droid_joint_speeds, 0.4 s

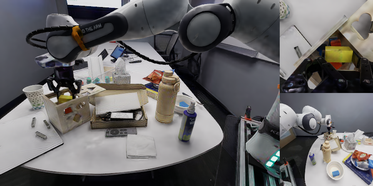R joints 19 65 1 -46 -2 120 -111, 789 278 118, 14 3 -99, -75 -65 -13, 58. Camera 195 554 443, 50 -74 -45, -82 -57 5

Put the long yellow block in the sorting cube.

[-0.01, -0.08, 0.01, -0.17, 0.00, 0.10, 0.00, 0.79]
